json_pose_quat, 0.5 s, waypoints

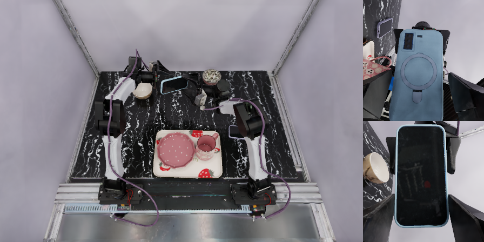R 475 17 221, 4 99 14, 26 -15 95, 75. L 476 74 231, 11 -97 -20, 28 -16 95, 88. Camera -171 15 976, 50 1 -87, 0 -100 -1
{"right": {"position": [0.475, 0.017, 0.221], "rotation": [0.088, -0.100, -0.647, -0.751], "gripper": 0.075}, "left": {"position": [0.476, 0.074, 0.231], "rotation": [0.632, 0.760, 0.145, -0.046], "gripper": 0.088}}

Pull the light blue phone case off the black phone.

{"right": {"position": [0.470, 0.023, 0.220], "rotation": [0.093, -0.094, -0.648, -0.750], "gripper": 0.034}, "left": {"position": [0.472, 0.066, 0.230], "rotation": [0.632, 0.761, 0.139, -0.047]}}
